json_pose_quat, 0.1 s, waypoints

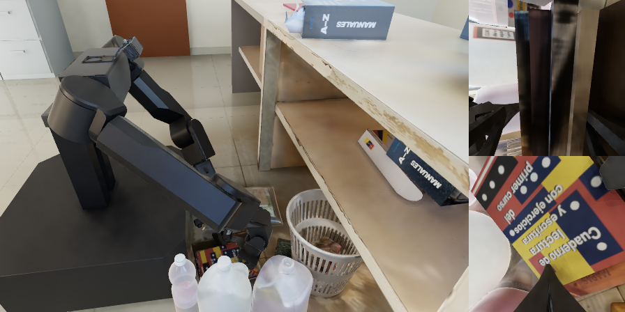R 366 -241 -302, -34 7 -94, 48 87 -11, 0. L 311 -143 -311, -6 -92 -39, -8 40 -91, 82. Camera 252 -850 573, 12 82 -56, 99 -14 0
{"right": {"position": [0.366, -0.241, -0.302], "rotation": [0.177, -0.253, -0.951, 0.012], "gripper": 0.000}, "left": {"position": [0.311, -0.143, -0.311], "rotation": [0.047, 0.015, -0.835, 0.548], "gripper": 0.082}}

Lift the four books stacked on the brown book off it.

{"right": {"position": [0.361, -0.236, -0.310], "rotation": [0.178, -0.248, -0.952, 0.022]}, "left": {"position": [0.314, -0.151, -0.311], "rotation": [0.045, 0.013, -0.837, 0.545], "gripper": 0.100}}
